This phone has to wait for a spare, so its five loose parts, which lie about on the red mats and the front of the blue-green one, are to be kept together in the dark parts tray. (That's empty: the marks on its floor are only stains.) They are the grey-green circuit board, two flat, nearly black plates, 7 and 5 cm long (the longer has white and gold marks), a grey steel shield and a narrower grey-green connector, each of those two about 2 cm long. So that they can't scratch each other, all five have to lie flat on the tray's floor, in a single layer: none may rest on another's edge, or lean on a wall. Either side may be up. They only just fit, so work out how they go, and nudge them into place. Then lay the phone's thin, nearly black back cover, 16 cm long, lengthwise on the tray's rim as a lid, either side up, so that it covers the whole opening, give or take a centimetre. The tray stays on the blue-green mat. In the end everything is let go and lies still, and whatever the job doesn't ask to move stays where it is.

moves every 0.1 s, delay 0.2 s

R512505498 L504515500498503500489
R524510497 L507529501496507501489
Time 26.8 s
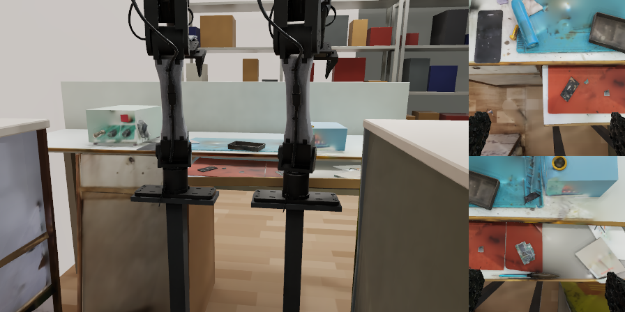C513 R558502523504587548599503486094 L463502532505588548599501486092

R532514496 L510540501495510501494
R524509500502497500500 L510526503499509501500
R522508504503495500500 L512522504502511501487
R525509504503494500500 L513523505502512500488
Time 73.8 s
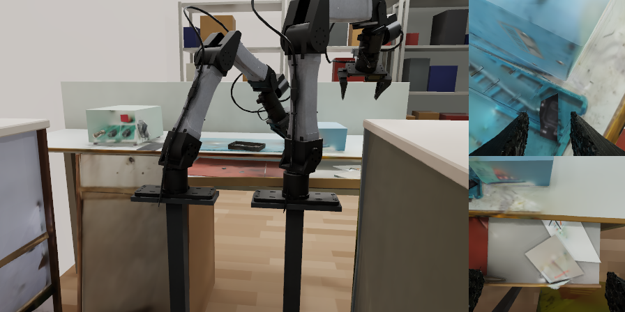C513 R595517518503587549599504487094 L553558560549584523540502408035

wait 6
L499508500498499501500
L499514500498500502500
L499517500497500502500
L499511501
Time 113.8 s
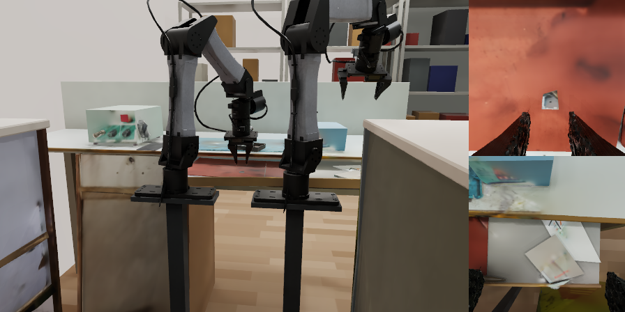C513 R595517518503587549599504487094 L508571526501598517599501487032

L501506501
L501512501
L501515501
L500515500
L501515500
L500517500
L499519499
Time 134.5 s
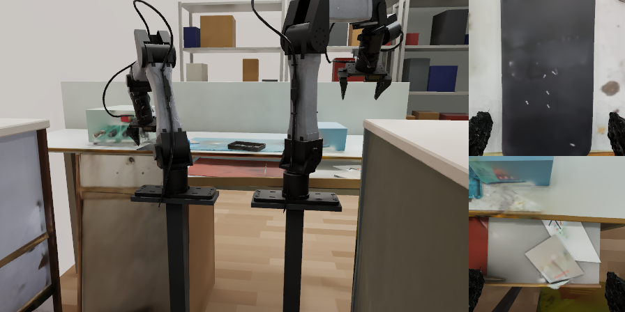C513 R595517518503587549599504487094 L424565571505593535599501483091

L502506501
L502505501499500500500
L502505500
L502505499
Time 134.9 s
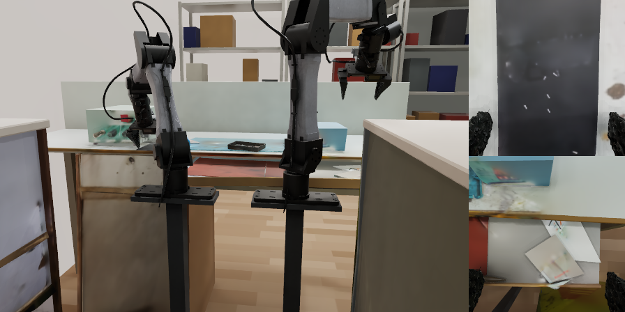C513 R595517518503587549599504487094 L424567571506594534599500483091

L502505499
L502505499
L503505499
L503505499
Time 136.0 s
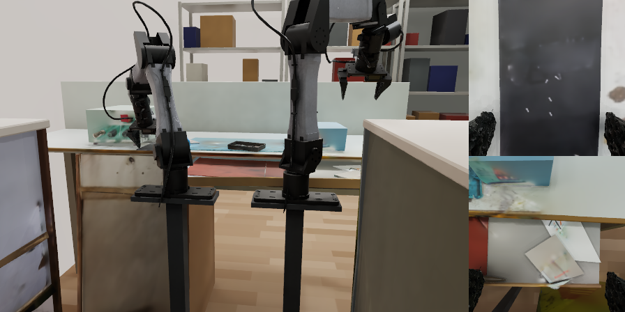C513 R595517518503587549599504487094 L424567572506593535599500483084

L501505496497499500494
L501505496497499500494
L501505496497499500494
L501504496497500500494
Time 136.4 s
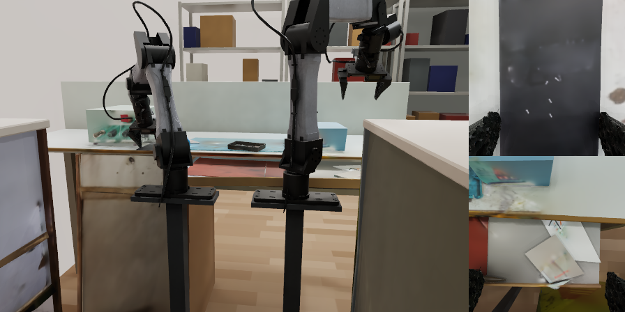C513 R595517518503587549599504487094 L424567572506593536599500483077

L501504496497500500495
L501505495497500500507
L501504496
L500504496
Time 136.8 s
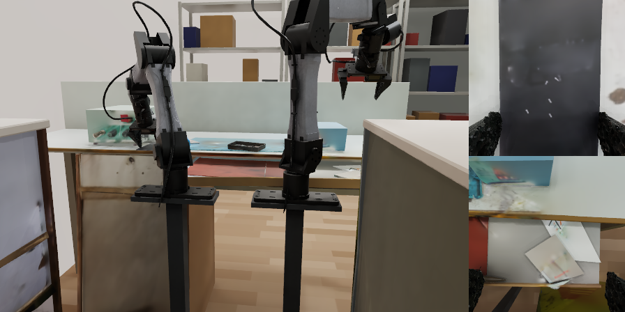C513 R595517518503587549599504487094 L424567572506593536599500483076

L500504497
L500504497
L500504497
L500504497
L500504497
L500504497
L500504497
L500504497
L500504497
L500504497
L500504497
L501492499501499501500
L501480500504499503500
L507462500508500505500
L513445500512500506500
L518428500516500508500
L512430505516499507500
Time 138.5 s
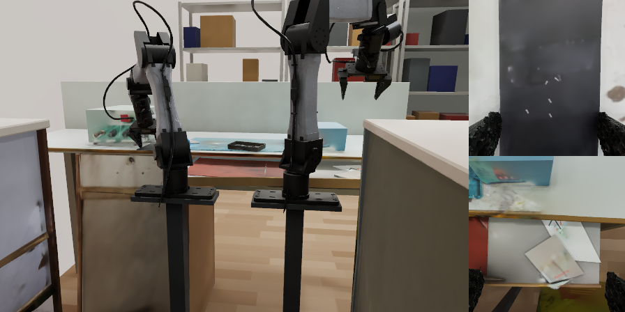C513 R595517518503587549599504487094 L427565569505593536598501482076

L510423506518498508500
L504442505514498506500
L502456503511498505500
L500465503509498504500
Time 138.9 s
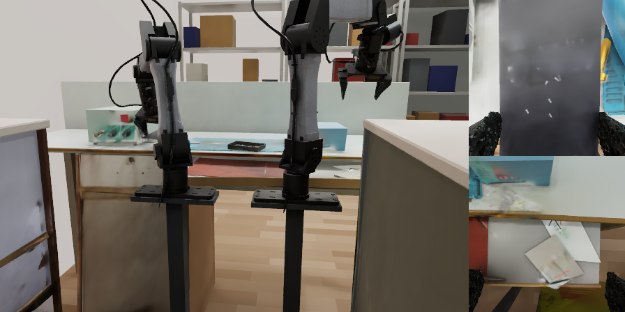C513 R595517518503587549599504487094 L430553570501590544598507482076

L499468502508498503500
L499466504509498503500
L499466504509499503500
L499468504509499503500
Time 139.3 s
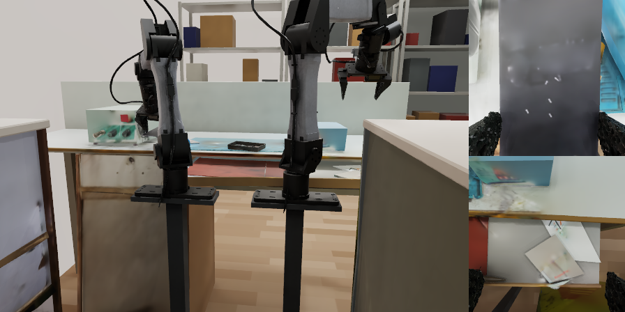C513 R595517518503587549599504487094 L431552570500590545598508483076

L499474504507500503500
L499484504505500502500
L499494504
L499498504
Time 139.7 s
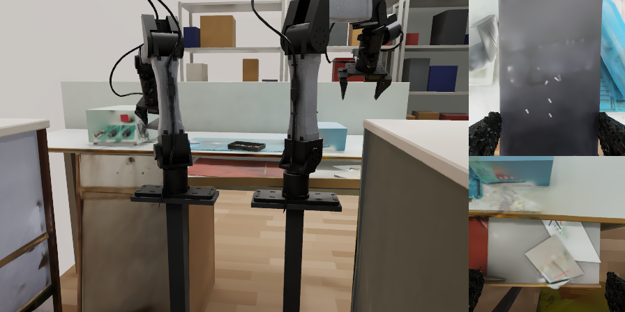C513 R595517518503587549599504487094 L431545570498587550598511484076

L499498504
L498498504
L498498504
L498498503
L499498503
L499499502
L499499502
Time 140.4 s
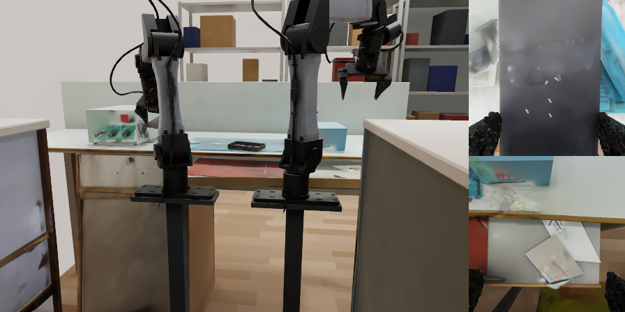C513 R595517518503587549599504487094 L431545571498586550598512484076

hold
hold
hold
hold
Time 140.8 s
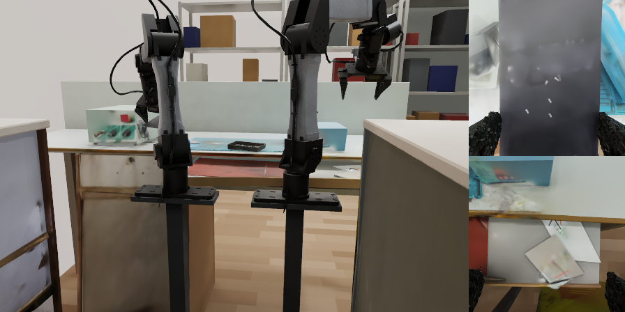C513 R595517518503587549599504487094 L431544571498586551598512484076

hold
L514501497499494499500
L529501495498487498500
L533501494497486498500
L537500489497482497500
L534501485497478497500
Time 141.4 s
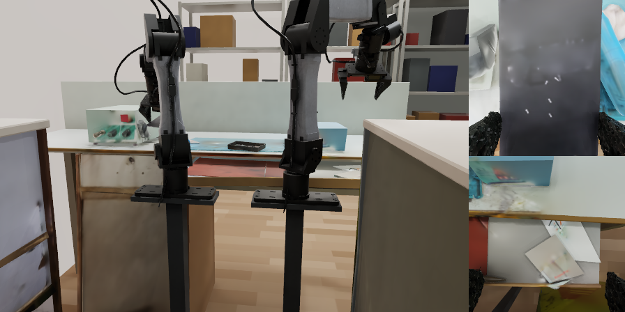C513 R595517518503587549599504487094 L439544572496586550599511489076

L526504482496478497500
L530505482495478497500
L531507480494476497500
L526508478493478497500
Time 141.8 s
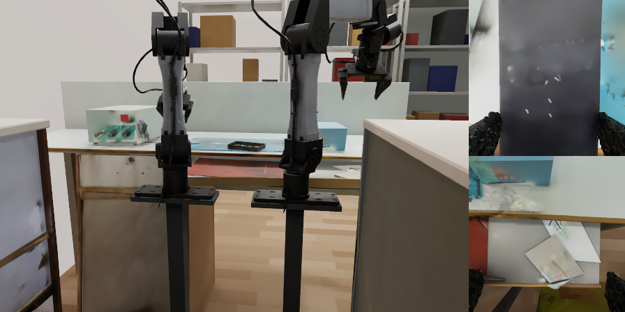C513 R595517518503587549599504487094 L451542573491586550600508505076

L529506477493477497500
L527504477494475497500
L522502480494477498500
L526501482495477498500
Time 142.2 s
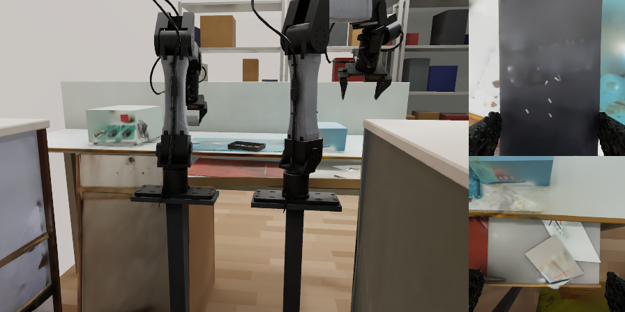C513 R595517518503587549599504487094 L463543570486588545597504522076

L526504482494475499500
L521510482493477500500
L524515481491477500500
L524515479491475500500
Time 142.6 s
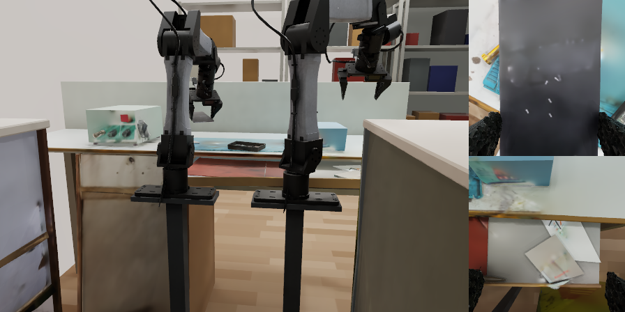C513 R595517518503587549599504487094 L478540569483588543591498541076

L519513481492478501500
L522512480492477501500
L522512479492475501500
L518512480492478502500
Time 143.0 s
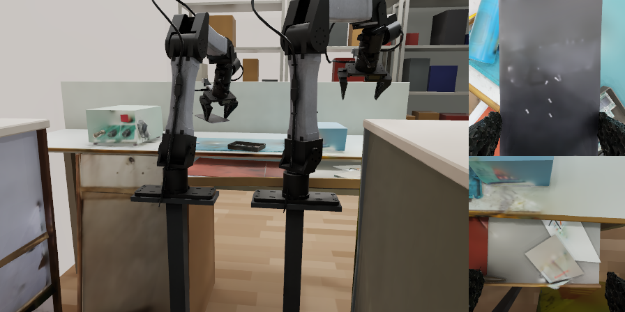C513 R595517518503587549599504487094 L488540568481590540584494554076

L521513478492478502500
L520512477491476503500
L515512479492479504500
L517518478492478504500
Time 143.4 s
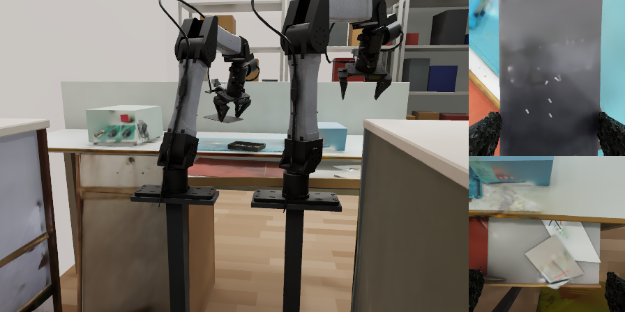C513 R595517518503587549599504487094 L503539567480591535570488571076

L515522476491478505500
L512522479492479506500
L506527479492483507500
L498528480492486507500
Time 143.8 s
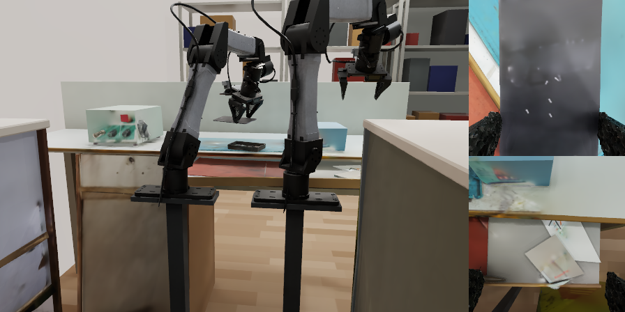C513 R595517518503587549599504487094 L513541566479593531558486581076

L494527483492488508500
L493526484492490508500
L494525485492493508500
L493522485493495508500
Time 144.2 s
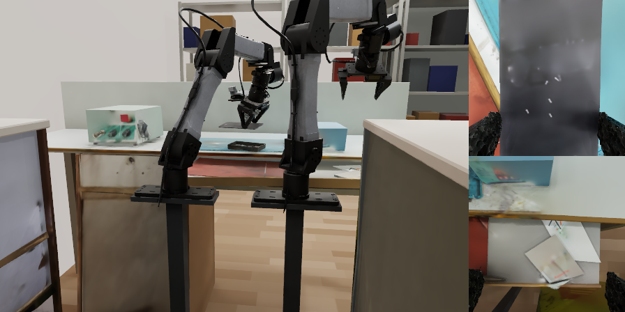C513 R595517518503587549599504487094 L516546564477593528547486587076

L493519486493495508500
L493520486493496508500
L493522487493496508500
L493521487493497508500
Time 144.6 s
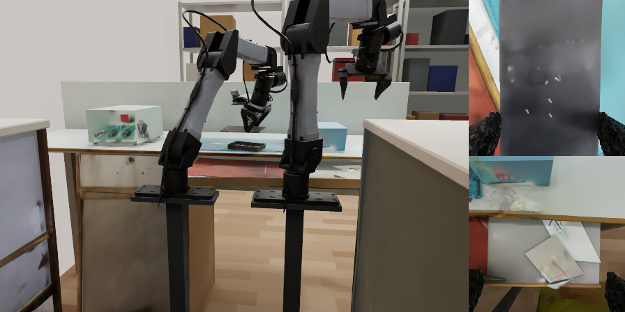C513 R595517518503587549599504487094 L518548563477594526543486589076

L492518488493497508500
L490516489493498508500
L489515489493499508500
L488513489493499508500
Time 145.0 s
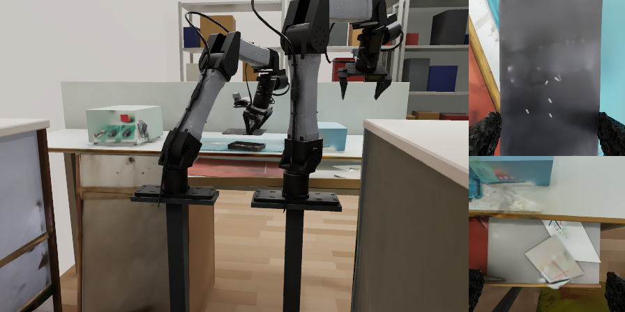C513 R595517518503587549599504487094 L520551563476594525541486590076

L488512489493500508500
L489513489493500508500
L489511489494500508500
L489507490495500507500
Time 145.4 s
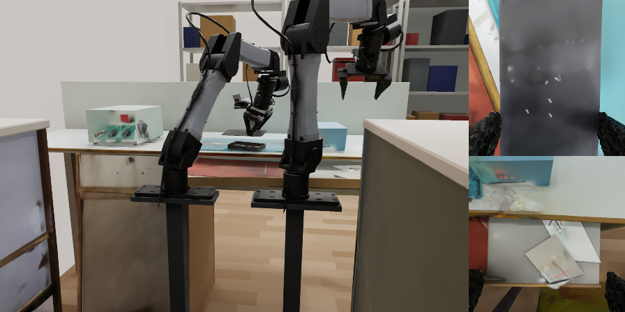C513 R595517518503587549599504487094 L519553562474594523541489590076

L491503492497500505500
L493501494498500503500
L496502496
L497502497
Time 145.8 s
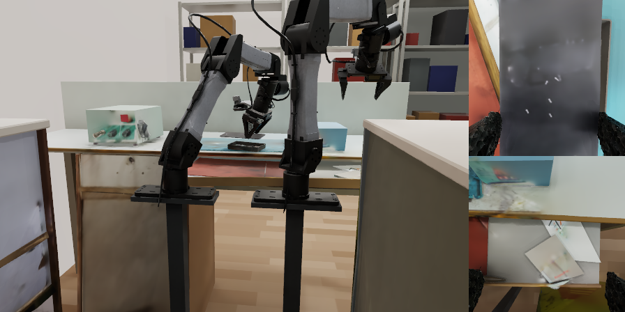C513 R595517518503587549599504487094 L517553561471593521541493591076

L499501498
hold
hold
L501498500
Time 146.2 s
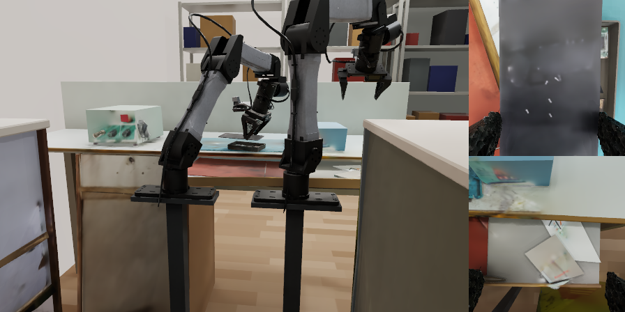C513 R595517518503587549599504487094 L517554560469593519542495591076

L501498501
L501498501
L501498501
L501498501
L501498501
L501498501
L503500509
L506502517500499500500
L508504524
L506509524
L500513514496500503500
L495514507495500503500
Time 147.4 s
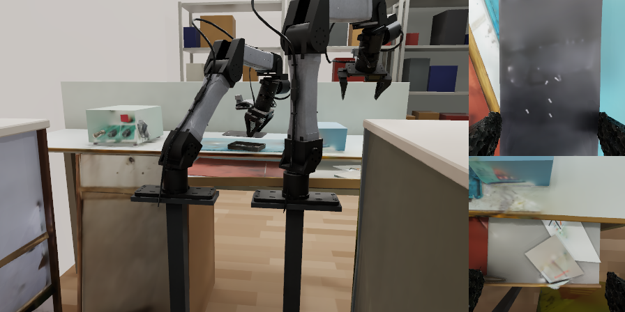C513 R595517518503587549599504487094 L521553566471593523541491591076

L493514503495499503500
L493515503495499503500
L494514504496500502500
L493514504496499502500
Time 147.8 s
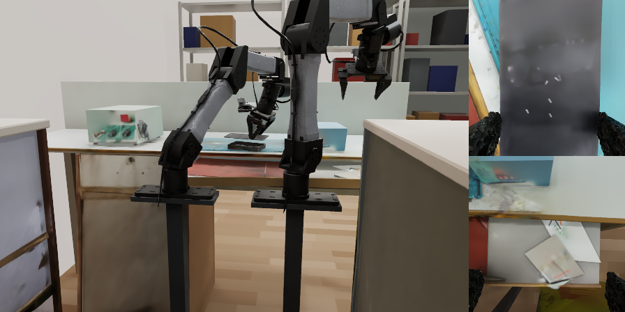C513 R595517518503587549599504487094 L522556567470593520541494591076

L493514504496500502500
L493516504496500502500
L494517504496500502500
L494515504496500501500
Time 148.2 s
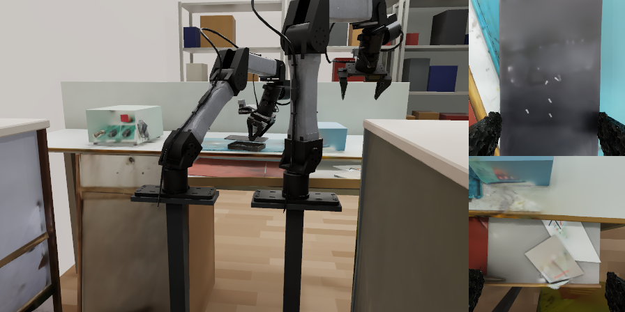C513 R595517518503587549599504487094 L521558567468593519541496591076

L494513504497500501500
L494511504497500501500
L494511504
L495511504
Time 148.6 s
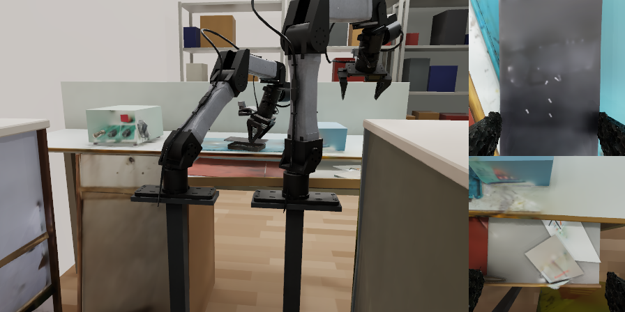C513 R595517518503587549599504487094 L521559567468593518541497591076

L495511504
L495509504
L498505503
L501499502
L503498501
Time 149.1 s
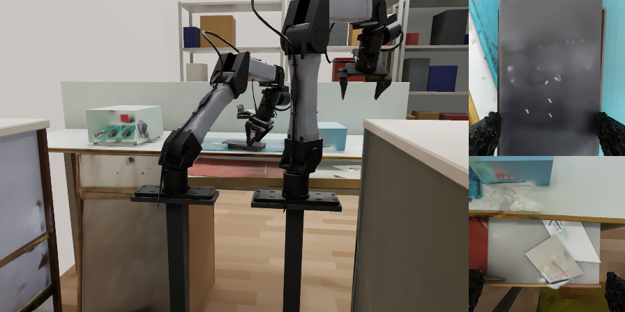C513 R595517518503587549599504487094 L519562568466593515541500591076

L503499500
L502500499
L501501498
L501501498
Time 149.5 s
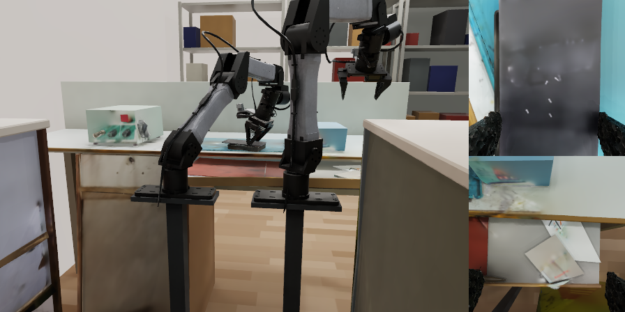C513 R595517518503587549599504487094 L519561568467593516541499591076

L501501499
hold
L501501499500500500514
L500501499500500500509
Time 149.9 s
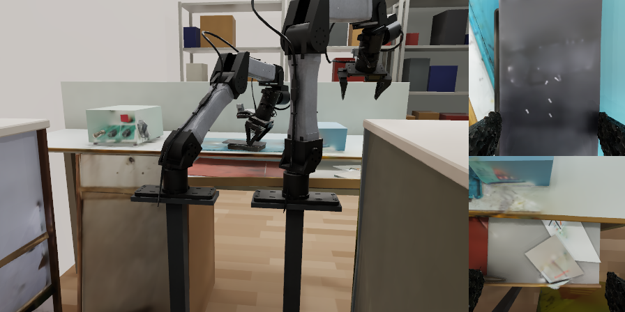C513 R595517518503587549599504487094 L520562568467593516541499591078

hold
hold
hold
hold
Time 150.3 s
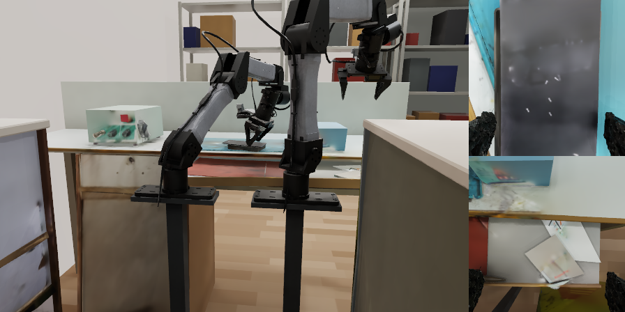C513 R595517518503587549599504487094 L520562568467593516541499591086

hold
L502487501503500498500
L503474503506500496500
L503463503508500494500
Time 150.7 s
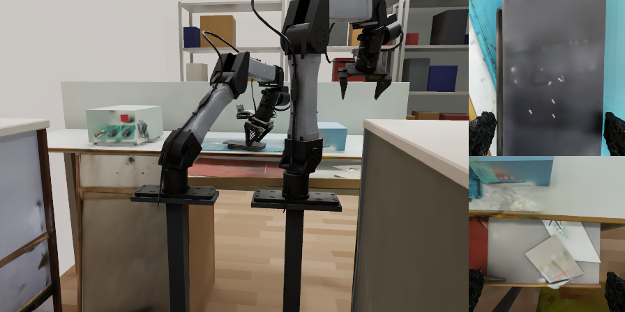C513 R595517518503587549599504487094 L519562568467593515541500591086

L503452504510499492500
L513443498513500492500
L523441492514500492500
L530442486516500492500
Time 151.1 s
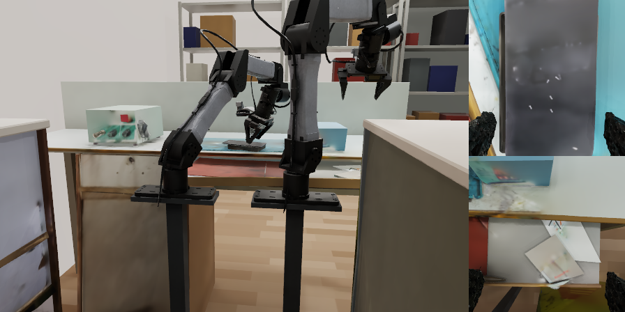C513 R595517518503587549599504487094 L520555568471593520541493591086

L534442482516500493500
L520453486513498495500
L506463495510497497500
L494472500508496498500
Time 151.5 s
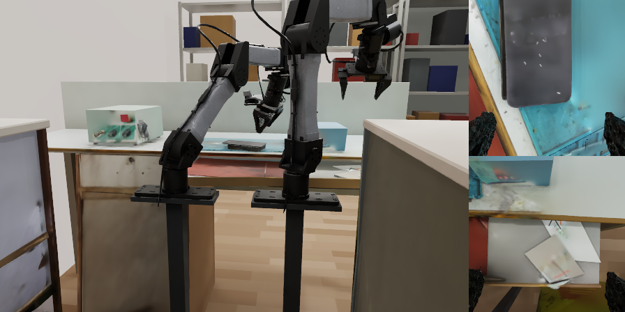C513 R595517518503587549599504487094 L532545562478593530544482588086

L491475503507496499500
L491475503507496499500
L492476503506496499500
L493479502505497499500
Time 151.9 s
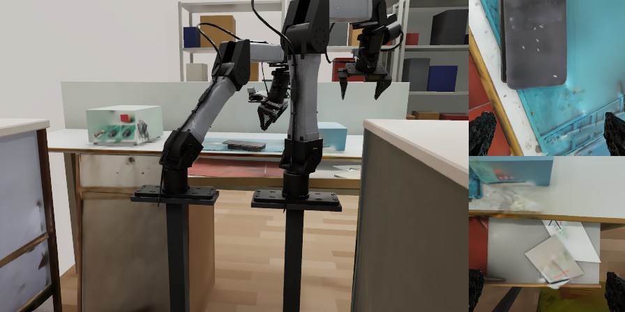C513 R595517518503587549599504487094 L532544562478592531543481588086

L495484502504498499500
L496491502
L498498502
L500502501
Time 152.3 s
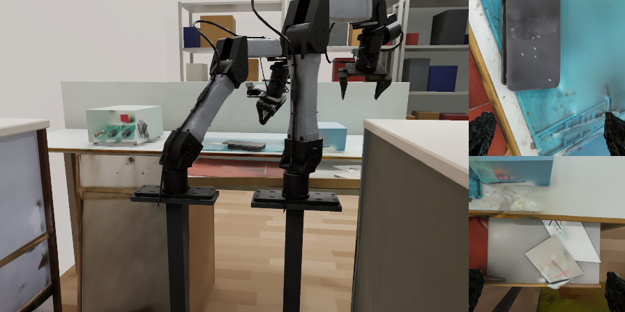C513 R595517518503587549599504487094 L531538563478591535540476588086

L501503500
L501503500
L501503500
L501503500
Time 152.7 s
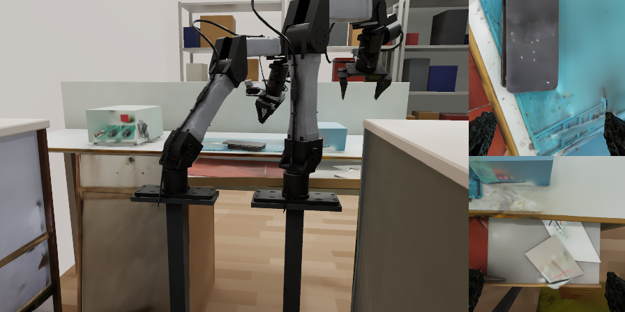C513 R595517518503587549599504487094 L530538563478591535540476588086

L501502500
L501503500
L501502500
L501502500
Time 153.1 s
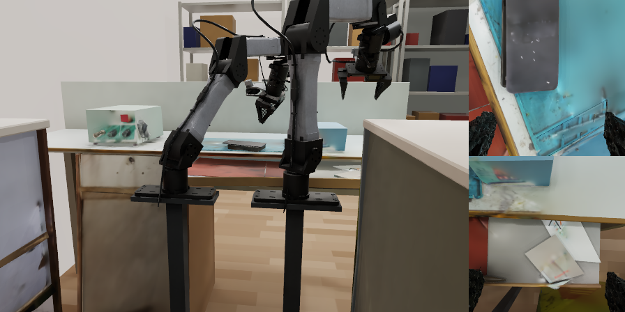C513 R595517518503587549599504487094 L530538563478591535540476588086

L501502500
L501502500
L501502500
L501502500
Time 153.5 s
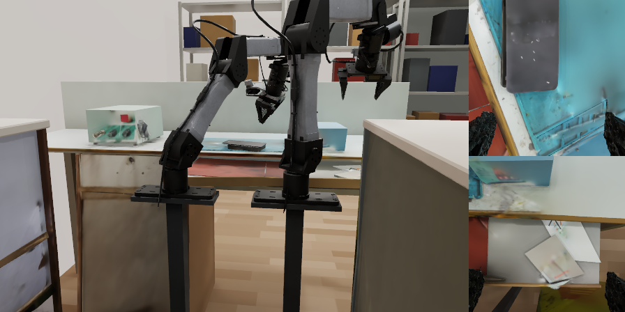C513 R595517518503587549599504487094 L530538563478591535540476588086

L501502500
L501502500
L501502500
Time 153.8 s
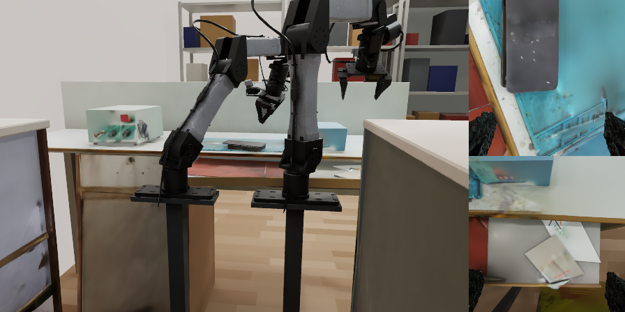C513 R595517518503587549599504487094 L530538563478591535540476588086

L501502500
L501502500
L501502500
done
